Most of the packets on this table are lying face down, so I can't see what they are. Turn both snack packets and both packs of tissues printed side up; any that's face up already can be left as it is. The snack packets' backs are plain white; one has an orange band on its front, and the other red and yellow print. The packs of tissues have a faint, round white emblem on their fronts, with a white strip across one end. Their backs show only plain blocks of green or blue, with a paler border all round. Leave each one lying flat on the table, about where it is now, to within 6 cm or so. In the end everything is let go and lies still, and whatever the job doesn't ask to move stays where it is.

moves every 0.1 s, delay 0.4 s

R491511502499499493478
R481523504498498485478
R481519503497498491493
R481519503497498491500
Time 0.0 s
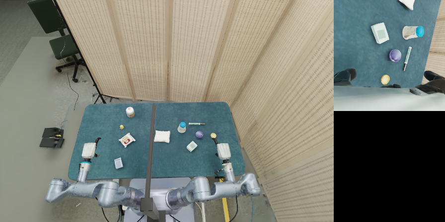C557 R585792370461577550473438574102e606735293 L383798370530580551511444582104e370732291

R480524504498499485500
R482519502498498491500
R482519503497498491500
R480524505497499485500
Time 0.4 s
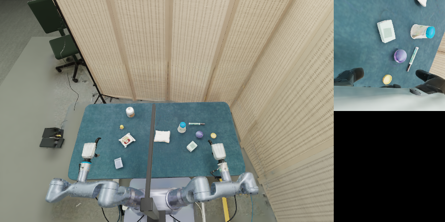C557 R580799371474584549462445574081e606738295 L383798370530580551511444582104e370732291

R481519503497499491500
R482519503497498491500
R480524504498498485500
R481519502498498491500
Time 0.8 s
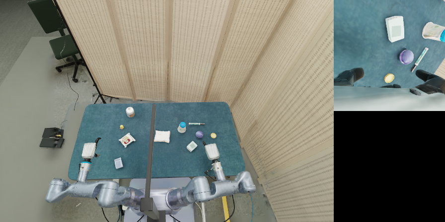C557 R573807372491588546450456575081e604743298 L383798370530580551511444582104e370732291

R481519502497499491500
R480524504497499485500
R480519503497498492500
R483517503498499492500
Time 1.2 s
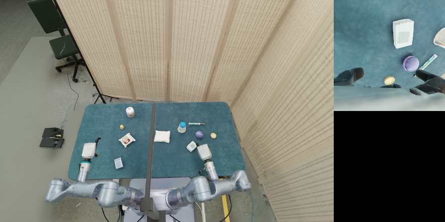C557 R566816374506590544442468574081e602749301 L383798370530580551511444582104e370732291

R485519504498499488500
R481520503497498490500
R490510503499499494500
R492508502499500496500
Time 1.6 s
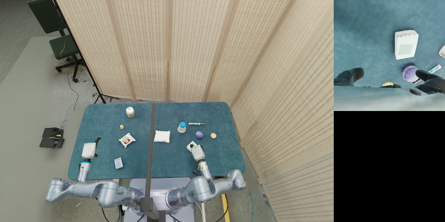C557 R559824375521589542436480574081e599756303 L383798370530580551511444582104e370732291

R493509502499500495500
R491510502499499495500
R493508502499499496500
R494507501499500497500
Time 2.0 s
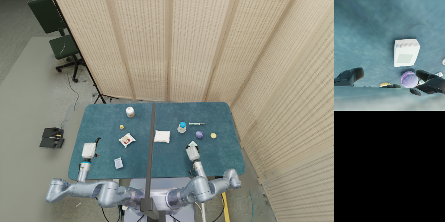C557 R554829376532586540433490573081e595761306 L383798370530580551511444582104e370732291

R495506501499500496500
R494506501499500496500
R494506502500500497500
R495505501
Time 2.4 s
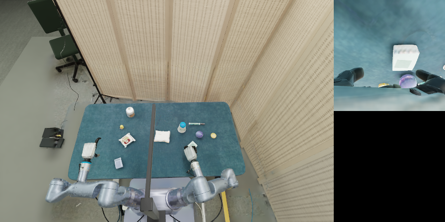C557 R551833376537584540432496573081e592764307 L383798370530580551511444582104e370732291

R498503501
hold
hold
hold
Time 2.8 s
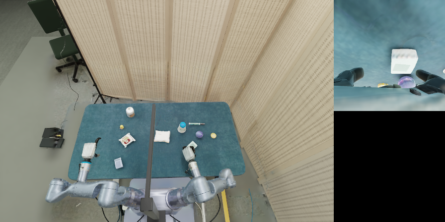C557 R549835377541582539432499573081e590766307 L383798370530580551511444582104e370732291

hold
R500505510
R501509521
R501510525
R501509522
R500507516
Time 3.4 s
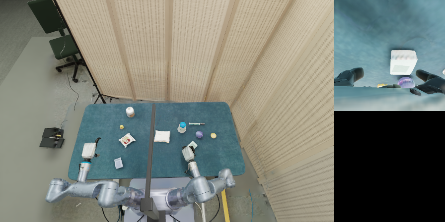C557 R549836377541582539432499573081e589767308 L383798370530580551511444582104e370732291

R500509508
R499512502
R499511499
R498508499
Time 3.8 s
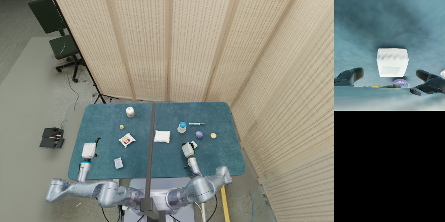C557 R550840386541582539432499573081e586769312 L383798370530580551511444582104e370732291

R499507499
R499507499
R499507499
R499506499
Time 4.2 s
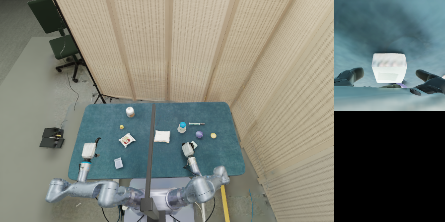C557 R550844388541582539432499573081e584771312 L383798370530580551511444582104e370732291

R499505500
R499504500
R499502499
hold
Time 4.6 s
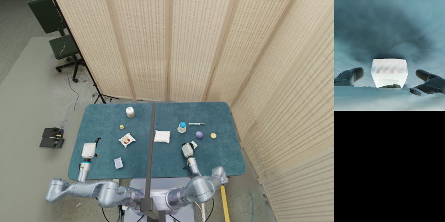C557 R550846387541582539432499573081e582773312 L383798370530580551511444582104e370732291

hold
hold
R499500499500499499460
R499500500500499499460
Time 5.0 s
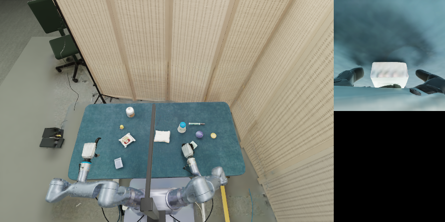C557 R550847387541582539432499573081e581773312 L383798370530580551511444582104e370732291

R500500500500500500460
R500500500500500500460
R500500500500500500460
R500500500500500500460
hold
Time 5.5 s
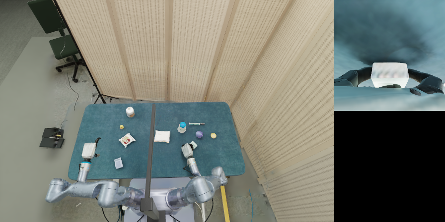C557 R549848387542582540431500573046e581773312 L383798370530580551511444582104e370732291

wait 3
R501488501496502504490
R501477501493505509490
R504477503492508512490
R504484502490509514490
R503487502489508514490
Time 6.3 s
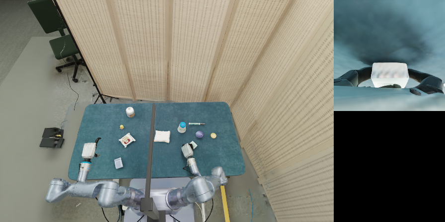C557 R549847387541583538432500573046e582772312 L383798370530580551511444582104e370732291

R503487503490508514490
R503488503490509515490
R503488503490509515490
R503488503492508516490
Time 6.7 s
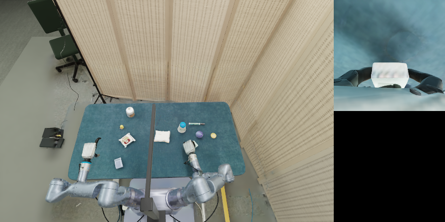C557 R550839387529593523440499580046e590763314 L383798370530580551511444582104e370732291

R503489502493508516490
R505490501493509515490
R504490501492509516490
R504491502492508516490
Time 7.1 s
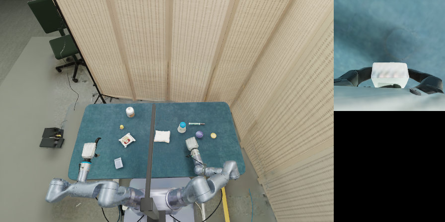C557 R551835388509599506450499587046e594754316 L383798370530580551511444582104e370732291

R505491502493508516490
R505494501494508516490
R506497501496509516490
R505498501496509517490
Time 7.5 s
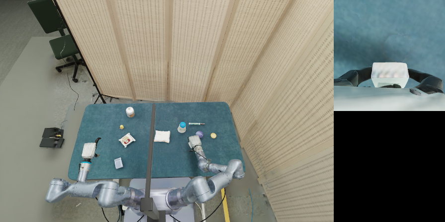C557 R551831389485599495461499592046e598747315 L383798370530580551511444582104e370732291

R505499501496508517490
R505499501496508517490
R505500501496508517490
R503500501498508517490
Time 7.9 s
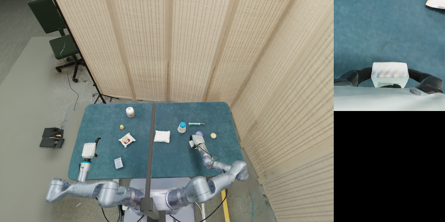C557 R553828390461591490473499596046e601743311 L383798370530580551511444582104e370732291

R504500500499509517490
R504501499499509517490
R504501500500508517490
R503501501500508518490
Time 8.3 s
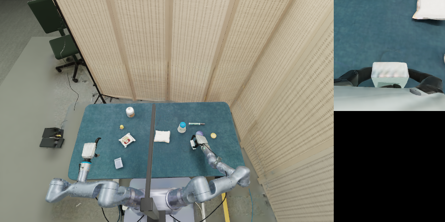C557 R554828390438578491485500599046e602746304 L383798370530580551511444582104e370732291

R504501500500509518490
R504502500500509518490
R503503500501509519490
R503504501503509519490
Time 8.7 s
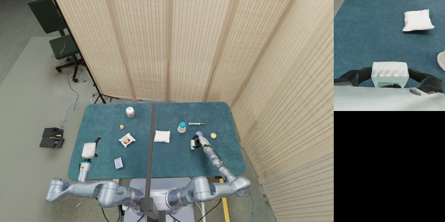C557 R555828390419559499497499600046e600757294 L383798370530580551511444582104e370732291

R503506501503509518490
R502507500503509519490
R502506500504509519490
R502506501504510520490
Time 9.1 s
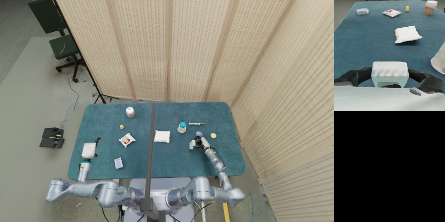C557 R556829391408537509510499600046e591770284 L383798370530580551511444582104e370732291

R502505502504510520490
R500505501503505512490
R499505501501501504490
R500502502
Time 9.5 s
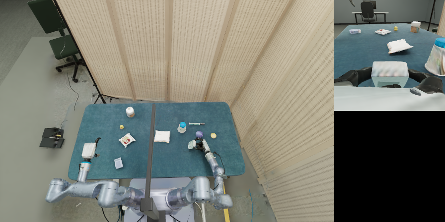C557 R557832391403512522522499598046e577782282 L383798370530580551511444582104e370732291

R500502501
R500502500e505497502
Re505497501
hold
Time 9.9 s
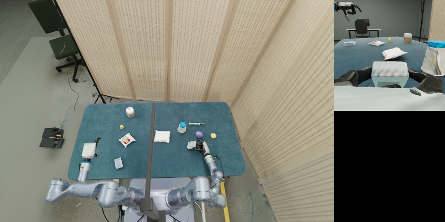C557 R558834391404498528528500596046e571786284 L383798370530580551511444582104e370732291

hold
hold
R501501501500501500539 L506509495501505506475
R500501500500500500539 L512517491501509513475
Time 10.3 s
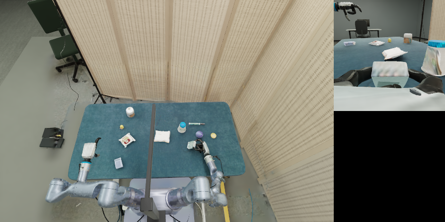C557 R558835391404498528528500596046e572785285 L383798370530580551511444582104e370732291

R500500500500500500529 L516522488501511515490
R500499500500500500508 L516521488502512515500
R500503500498500493500 L516522488501512515500
R501507500495500485500 L516521489501512514500
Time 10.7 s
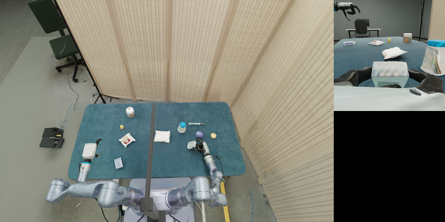C557 R558835391404498528528500596057e572785285 L384800368527582550518444581086e370733291

R501508499494500482500e512492487 L516521489502511515500
R501509498494500482500 L516521489502511515500
R501510498494501483500 L517521488501512514500
R502509499494500482500 L516521489501512515500
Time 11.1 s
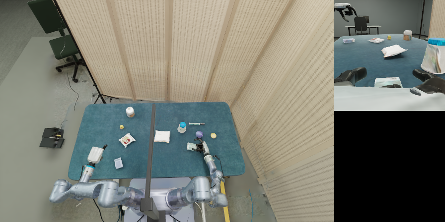C557 R557835391404505528528500596072e573785283 L390809364516586548543450575080e371740291

R502509499494500482500 L516522488501512515500
R502508499494500482500 L516522488501512515500
R501508499494500482500 L516522488501511515500
R501507499495500482500 L516522488501511514500
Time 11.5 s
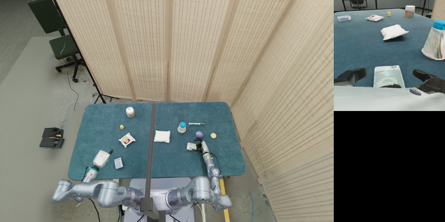C557 R558839391409531527528500596072e578781280 L396818359504588548565461566080e372744292

R502507500495500483500 L516522488501512514500
R502507500494500483500 L516522488501512515500
R505506499494500483500 L516522488501511515500
R506505497495500484500 L517522488501511515500
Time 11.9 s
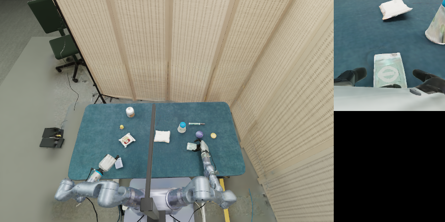C557 R559842391420556524529500596072e584777284 L402826355492587549581477553080e373747294

R512503496495500485500 L511513493500507508500
R514501495495500487500 L505504497499503501500
R518488494497501489500
R520477491497501490500
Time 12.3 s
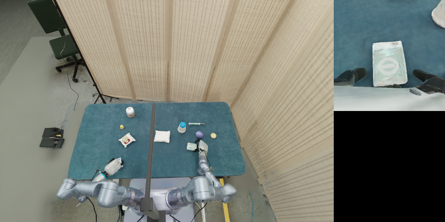C557 R560845390437576518528500596072e586776290 L408835350481583553592496539080e374750296

R520475491497500491500e517481504
R513486494498501495500e511487504
R507487496
R503485496500499499500
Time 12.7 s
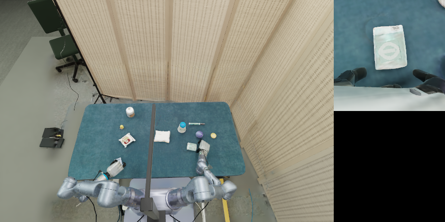C557 R567843388453587514528500596072e588774293 L410837349480582554594500535080e374750297

R506484496
R505488496499501498500
R504490497
R502491499
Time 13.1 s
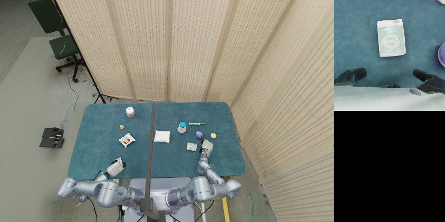C557 R571836386458590512528500596072e592769294 L410837349481582554594500535080e374750297

R503492499
R503493498
R503493497
R503493498
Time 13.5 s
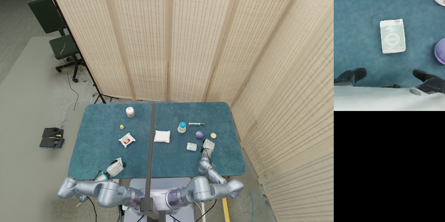C557 R573831385460591511529500596072e594766294 L410837349481582554594500535080e374750297

R502496499
R502498499
hold
hold
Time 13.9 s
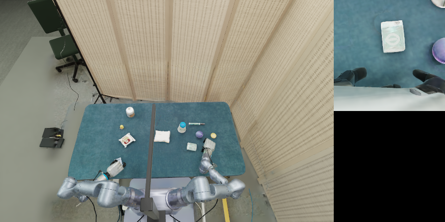C557 R573828384460591512529500596072e596764294 L410837349481582554594500535080e374750297

hold
hold
L500507500
L500513500
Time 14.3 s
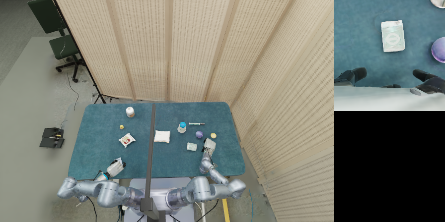C557 R574827384460591512529500596072e596763293 L410837349481582554594500535080e374751297

L500515500
L499513500
L500511500
L500507499
L499506499
L499507500
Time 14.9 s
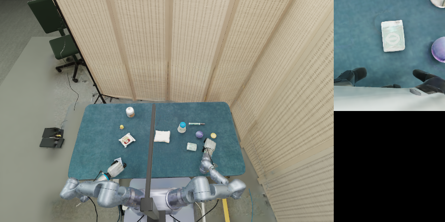C557 R574827384460591512529500596072e596763293 L410842349481582554594500534080e376755296

L500508500
L500505500
L499503499
L499503499
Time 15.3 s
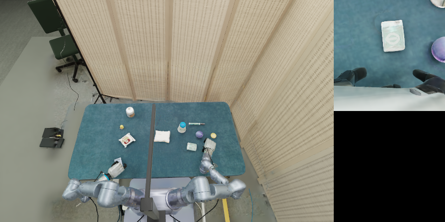C557 R574827384460591512529500596072e596763293 L410845349481582554594500534080e378758296

L500503499
hold
hold
hold
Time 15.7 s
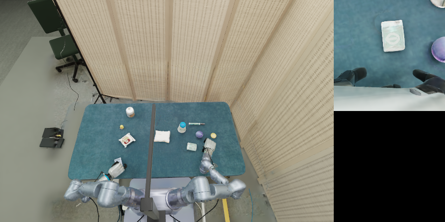C557 R574827384460591512529500596072e596763293 L410847349481582554594500534080e379760296

L499500500500499500460
L499500500500499500460
L499500500500500501460
L499500501500500501460
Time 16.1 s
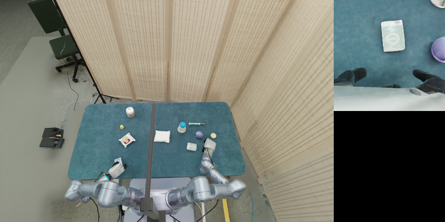C557 R574827384460591512529500596072e596763293 L411848349481582554594500534080e379761295

L499500501500500501460
L499500501501500500460
hold
hold
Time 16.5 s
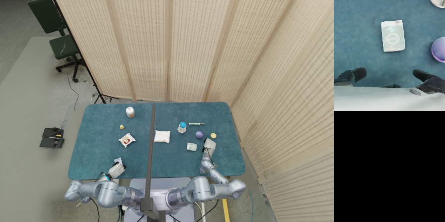C557 R574827384460591512529500596072e596763293 L411848349481582553594499535046e379761295

hold
hold
hold
L500489500495496498490
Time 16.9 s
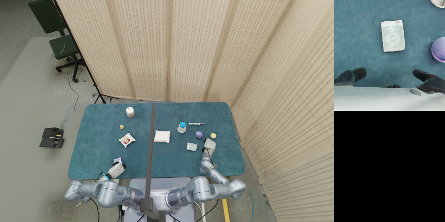C557 R574827384460591512529500596072e596763293 L410848349480582554594500535046e379760295

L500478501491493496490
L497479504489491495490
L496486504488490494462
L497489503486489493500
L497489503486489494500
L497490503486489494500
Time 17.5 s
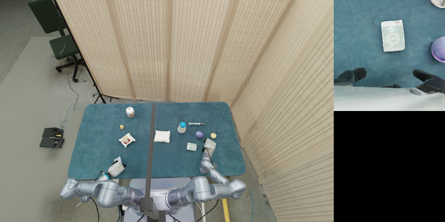C557 R574827384460591512529500596072e596763293 L411843349481587545591498541022e375752297

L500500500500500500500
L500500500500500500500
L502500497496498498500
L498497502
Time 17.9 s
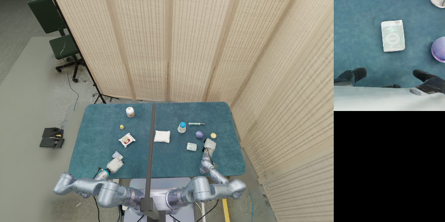C557 R574827384460591512529500596072e596763293 L410838350486596524583498555000e372742300

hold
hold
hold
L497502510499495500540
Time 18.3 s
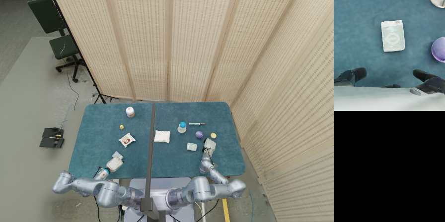C557 R574827384460591512529500596073e596763293 L411837350487597521582498557000e372739301

L495503519497490500540
L494502525497488500540
L494502524497489500540
L493502524498489500536
L493502524498489500519
L494503524497488500508
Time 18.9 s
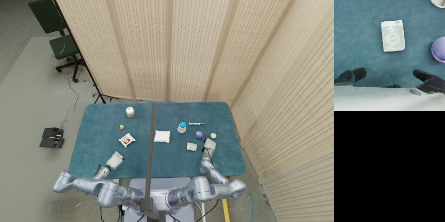C557 R574827384460591512529500596073e596763293 L409838354486598517576500565035e372739302

L495502522497489500500
L498502514498493499500
L500506505
L501511500
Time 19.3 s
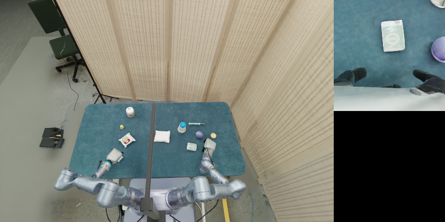C557 R574827384460591512529500596073e596763293 L405839365484598510563503578071e373739305

L500512500
L500511499
L500508499
L501507499
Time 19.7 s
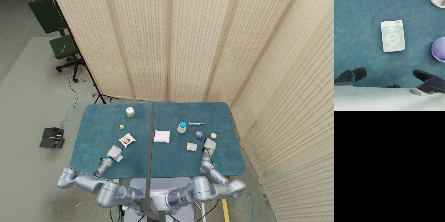C557 R574827384460591512529500596073e596763293 L405841369484598507558503582072e374740307

L500507500
L500508500
L500505499
L501504499
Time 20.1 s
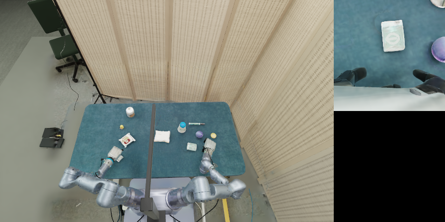C557 R574827384460591512529500596073e596763293 L405845369484598507558504581072e375744308

L500504500
L500503500
L500501499
hold
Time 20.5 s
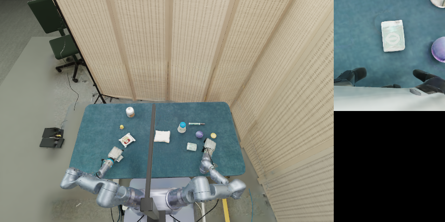C557 R574827384460591512529500596073e596763293 L405847369484598507558504581072e376746308

hold
hold
L501500500500500500460
L500500500500500500460
